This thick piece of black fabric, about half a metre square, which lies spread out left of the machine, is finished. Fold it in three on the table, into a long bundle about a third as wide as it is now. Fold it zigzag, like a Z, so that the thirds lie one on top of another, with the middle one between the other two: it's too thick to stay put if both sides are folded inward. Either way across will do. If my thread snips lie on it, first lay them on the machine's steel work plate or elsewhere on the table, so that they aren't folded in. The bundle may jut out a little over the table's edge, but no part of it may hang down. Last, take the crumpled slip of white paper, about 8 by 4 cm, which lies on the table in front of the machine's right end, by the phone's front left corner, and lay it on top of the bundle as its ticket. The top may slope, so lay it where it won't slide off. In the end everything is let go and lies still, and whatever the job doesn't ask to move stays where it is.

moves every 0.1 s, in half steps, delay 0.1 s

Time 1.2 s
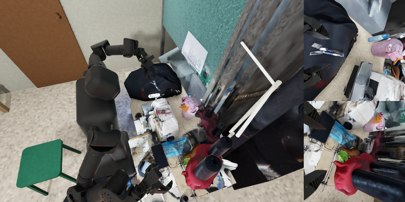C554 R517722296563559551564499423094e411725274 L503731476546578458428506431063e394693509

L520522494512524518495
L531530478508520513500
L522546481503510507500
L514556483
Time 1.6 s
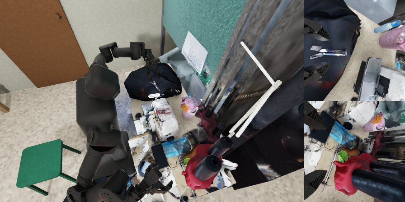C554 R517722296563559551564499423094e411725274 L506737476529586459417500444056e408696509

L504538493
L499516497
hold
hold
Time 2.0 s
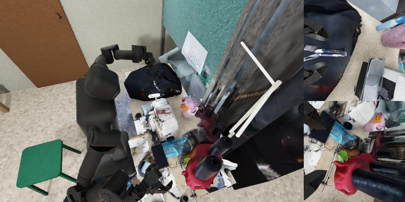C554 R517722296563559551564499423094e411725274 L508744474527587458416500445055e410700508

hold
L505518484500504500490
L510536471500510500490
L507540471499508502492
L507530483
L504516493500500500460
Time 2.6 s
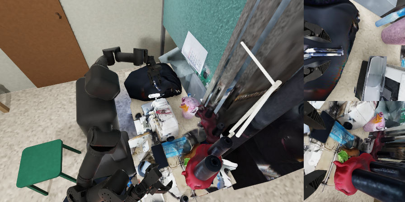C554 R517722296563559551564499423094e411725274 L510749469526586457414500449046e412703506

L499506497500500500461
L497504498501500503470
L494506498501500503488
L496506499499500502488
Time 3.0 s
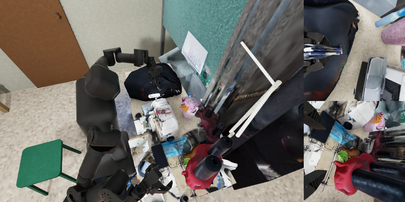C554 R517722296563559551564499423094e411725274 L510750469526587457414501449019e413704506

L497506498499500502488
L496486499
L494466501
L498448503
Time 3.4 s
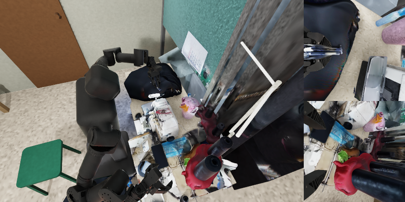C554 R517722296563559551564499423094e411725274 L509749469525587457414499448019e413703506

L502444504
L502444504
L501444506
L504464505
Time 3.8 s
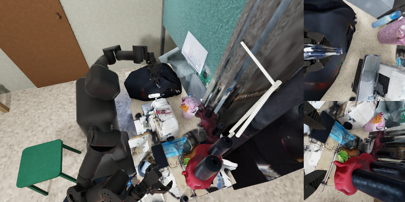C554 R517722296563559551564499423094e411725274 L509740469524587457414498449019e414700507

L505484503
L502494501
L502494501
L502494501
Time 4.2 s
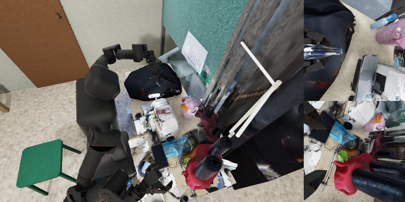C554 R517722296563559551564499423094e411725274 L509737470525587457414499448019e415699507

L502496501
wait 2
L543506478498506499490
L586514456497512498490
L602520443494516498490
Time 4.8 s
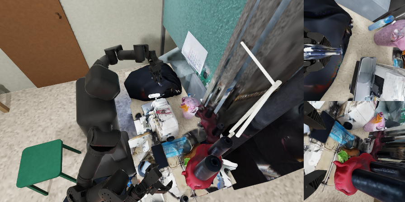C554 R517722296563559551564499423094e411725274 L515737467525586456413500451019e420701505

L603520448494516498490
L591528445496514499490
L580534440496512499490
L558540440498508499490
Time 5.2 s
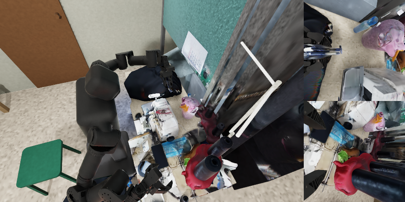C554 R517722296563559551564499423094e411725274 L535742455521584450408500461019e440706496

L543544445
L530548440
L525554437
L520560434
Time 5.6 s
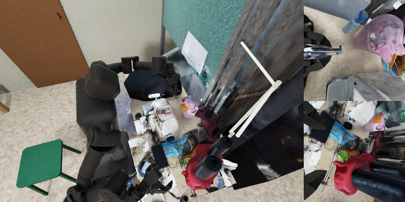C554 R517722296563559551564499423094e411725274 L544750443521584450407501463019e449710488

L517562434
L513556444
L510552456
L505542477
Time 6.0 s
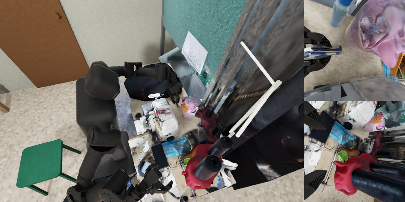C554 R517722296563559551564499423094e411725274 L547760432521584450407501463019e453715481

L499534490
L500520500
L498510499
L498504499
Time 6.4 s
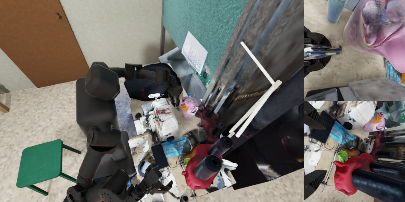C554 R517722296563559551564499423094e411725274 L548766429520584449407500463019e453717478

hold
hold
hold
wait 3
L500500500500500500516
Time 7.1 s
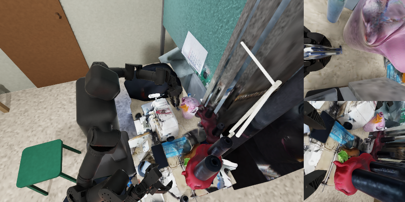C554 R517722296563559551564499423094e411725274 L548766429520584449407500463019e453717478

L500498500500500500516
L500484500500500500519
L500472500500500500511
L492448526500500500506
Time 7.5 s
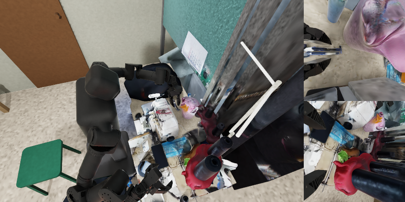C554 R517722296563559551564499423094e411725274 L548765429520584450407500463036e453716479

L483432551
L480422571
L474422572
L464430577503498492500
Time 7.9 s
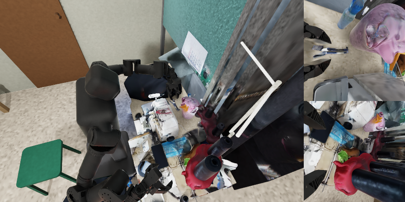C554 R517722296563559551564499423094e411725274 L543753440520584450407499463039e449712486

L456438578506498487500
L435454581515496474500
L421464584524494460500
L407472583526494457500
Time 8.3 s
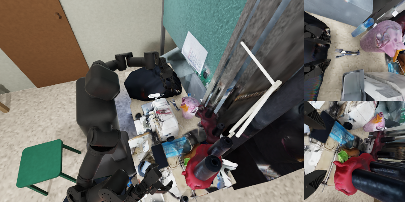C554 R517722296563559551564499423094e411725274 L533741458535584458410517460039e431707499

L401476581526494457500
L410488582522492467500
L436494546516496479500
L461496505511504483500
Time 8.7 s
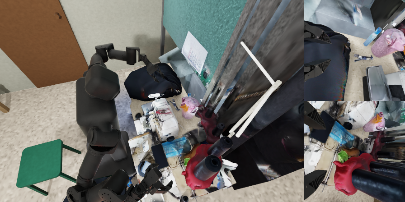C554 R517722296563559551564499423094e411725274 L517735475561575475422549460039e398693509

L457498522513500484500e428590464
L455506550513494494500e430698454
L432490560518490473500e367804403
L404476573525488454500e315838345
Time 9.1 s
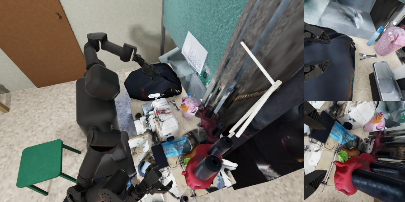C554 R517722296563559551564499423094e411725274 L511736478565573479425556464039e389672509

L368476569530486440500e273866277
L342482559528486432500e253886213
L322490524526486424509e257888149
L315500483523488417509e291868104
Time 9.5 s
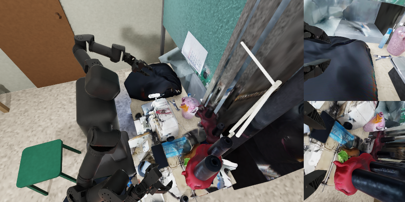C554 R517722296563559551564499423094e411725274 L493732495578562498439576478040e363674495

L325516438518492414511e354820093
L349534406518494414507e430738129
L368552402515496426511e485634210
L376560426511496450508e505546307
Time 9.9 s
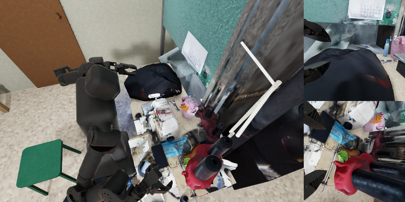C554 R517722296563559551564499423094e411725274 L463732495597524510477597493052e335704449

L393560463505494474514e502492403
L409556481505496489510
L426562482504498493515
L435564486503496492511e493482496
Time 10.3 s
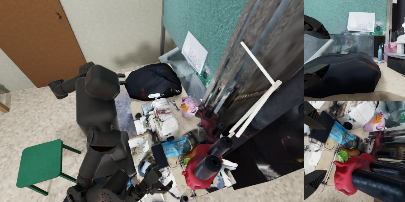C554 R517722296563559551564499423094e411725274 L442743486599503513498600499065e336707425

L459570490501498496508e493488514
L478574493
L495572497
L503572502e504518541
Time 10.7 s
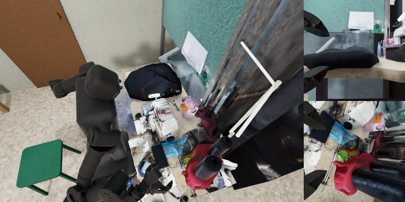C554 R517722296563559551564499423094e411725274 L434756484599500514500600500074e335706426

L506542502e497502537
L502518494
L500502500
hold
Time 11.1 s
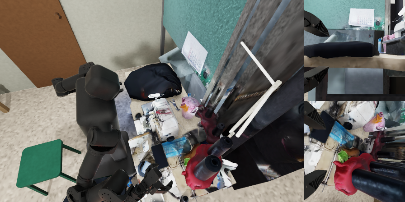C554 R517722296563559551564499423094e411725274 L435765484599499514501600500074e336709431

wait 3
L521496509498500503500
L541492517
L552482520501502503507e494488549
L550482519501502506507e490476558
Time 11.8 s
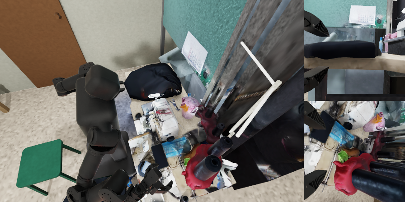C554 R517722296563559551564499423094e411725274 L440764487599502515498600499075e335709433

L532472502496502514506
L517454497492502519500
L516452501497502519500e479428529
L524462504498502518500e485436541
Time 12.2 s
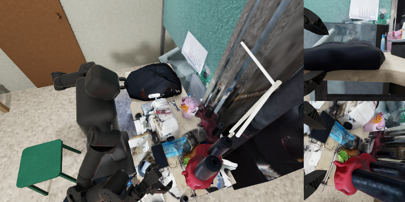C554 R517722296563559551564499423094e411725274 L446758489598514514487599496081e333702440

L538476504497502512500
L549486506497502508500
L556490510497502508500
L556488513499502509500e511506548
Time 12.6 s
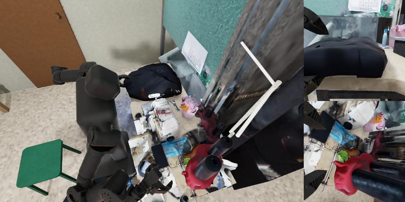C554 R517722296563559551564499423094e411725274 L452755490596524513477597493082e332696447

L534488506501500503460e507500533
L514490497501502498460
L503496495499502497460
L504492498499500497460
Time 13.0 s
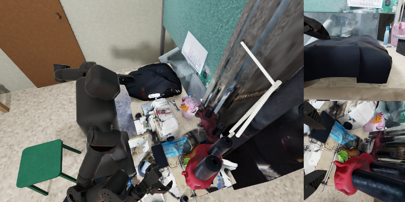C554 R517722296563559551564499423094e411725274 L458755492595529513472596493054e333696453

L506490499499500497460
L507488497501500496462
L506490499501500496467
L506490499501500496467
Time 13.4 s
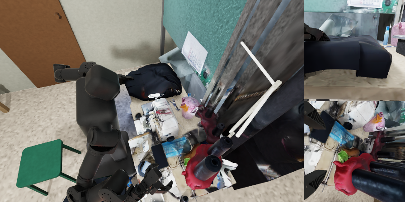C554 R517722296563559551564499423094e411725274 L458755492595529513472596492034e333696453

L506492499501500498467
L506492499
L503494499
hold
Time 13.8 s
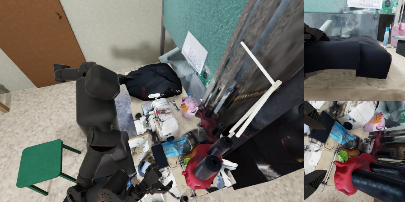C554 R517722296563559551564499423094e411725274 L458754492595528513473596492033e333696453

hold
hold
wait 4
L512480503495500516490
L524460506491500532490
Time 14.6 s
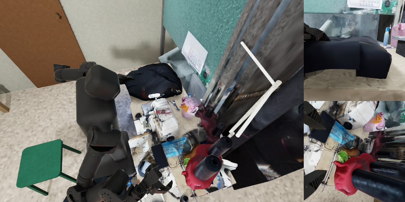C554 R517722296563559551564499423094e411725274 L459754492594531513470595491034e333695454

L527448506492502541490
L522452503490504544490
L521448504490504544490e523456575
L524442504491502542490e537464586
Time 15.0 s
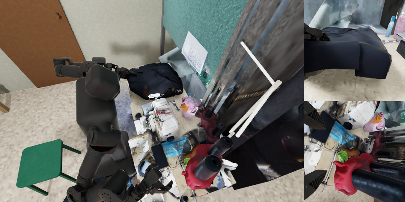C554 R517722296563559551564499423094e411725274 L464745494581558509443581483034e335688464

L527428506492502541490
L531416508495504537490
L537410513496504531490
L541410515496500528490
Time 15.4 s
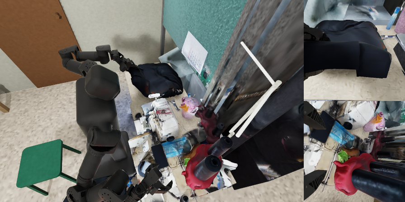C554 R517722296563559551564499423094e411725274 L469730494560580502422559479034e347684483

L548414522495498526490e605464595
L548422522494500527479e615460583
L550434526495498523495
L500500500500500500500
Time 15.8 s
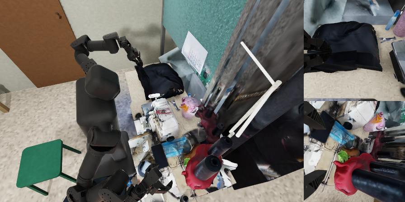C554 R517722296563559551564499423094e411725274 L478714496546589499413545478000e365679500

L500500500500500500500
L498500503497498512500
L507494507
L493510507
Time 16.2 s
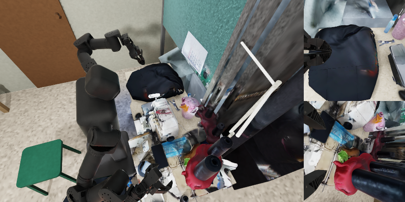C554 R517722296563559551564499423094e411725274 L482709496546589499413544479000e371678503

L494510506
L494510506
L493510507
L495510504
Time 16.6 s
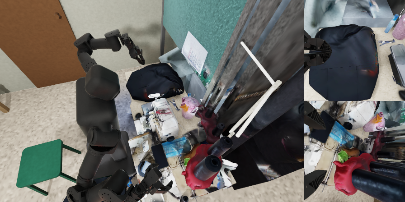C554 R517722296563559551564499423094e411725274 L481709497545589499413544478000e371677503

L496506502
hold
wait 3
L466524490506500476520
L434548480513498451520
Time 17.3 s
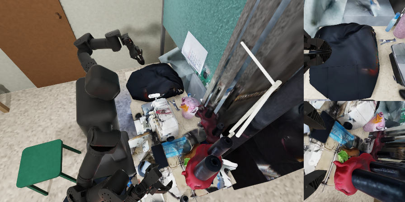C554 R517722296563559551564499423094e411725274 L481710497544590499412542477000e371677503

L413564472514496449537
L415566466512498448527
L416566464511498447537e394502275
L417566467508496448526e440494296
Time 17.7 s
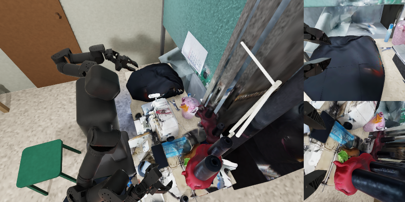C554 R517722296563559551564499423094e411725274 L465721493578561511440579486038e336685464

L416570471507494452532
L420570476507494452521
L422570477506494458513e503514426
L419574481505494463505e503504463
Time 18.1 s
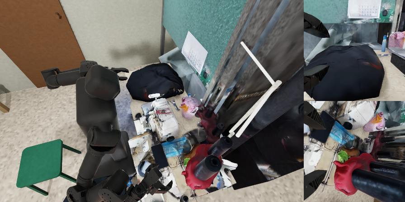C554 R517722296563559551564499423094e411725274 L449734487595527517474596495072e330689431

L429580477505498467500
L443578484505496467500
L468574494502496479500e504536527
L487574498e498512554
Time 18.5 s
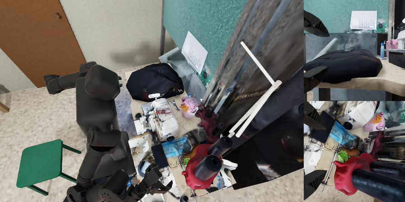C554 R517722296563559551564499423094e411725274 L435749484598503520497600500074e331695426

L497576493
L503576499
L506542502e505518537
L505510503e497494529
